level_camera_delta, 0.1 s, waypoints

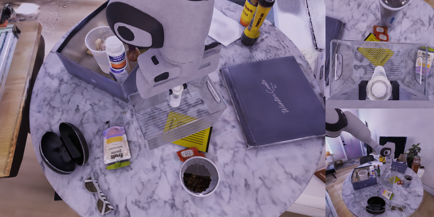R 36 474 302, -1 100 1, -91 0 -42, 33. Camera 670, 0 89 45, 100 0 0

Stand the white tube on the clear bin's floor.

R507579499499501500496
